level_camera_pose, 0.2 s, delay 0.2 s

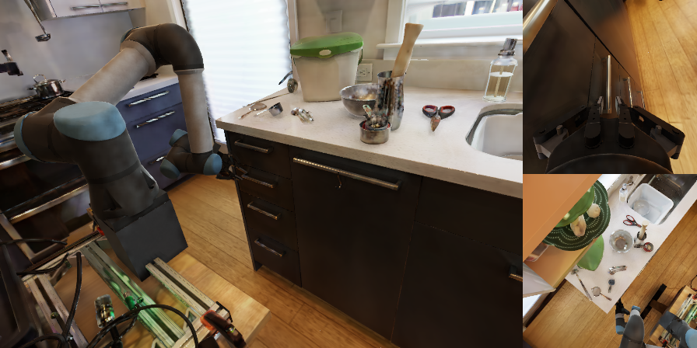R -165 574 990, 76 65 -3, -53 59 -61, 26. Camera 369, -7 51 86, 99 13 0
R459643497576565497447559439026

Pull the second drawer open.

R463648497576565496447559439026
